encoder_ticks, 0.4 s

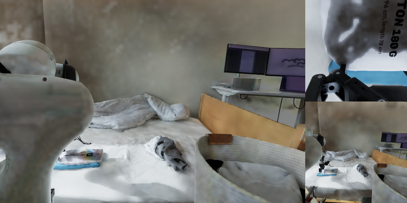R joints 57 69 -2 -72 4 142 -76, 400 599 14, -1 2 -100, -76 -65 -1, 88. Camera -76 -296 562, 86 47 -18, 49 -87 6
2695,2834,2030,1228,2090,3668,1178,88

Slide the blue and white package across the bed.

2661,2788,2017,1142,2086,3696,1140,88
